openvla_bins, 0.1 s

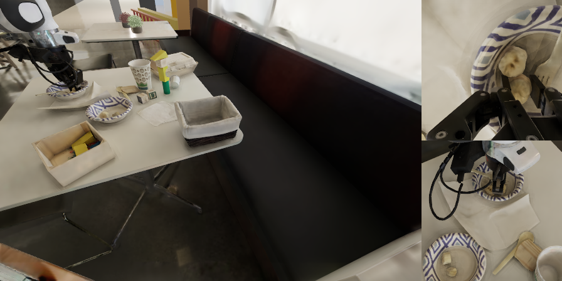R -563 -212 713, -3 73 68, -97 -20 16, 29. Camera 381, 3 -73 -69

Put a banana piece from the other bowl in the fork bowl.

128 128 128 128 128 128 84
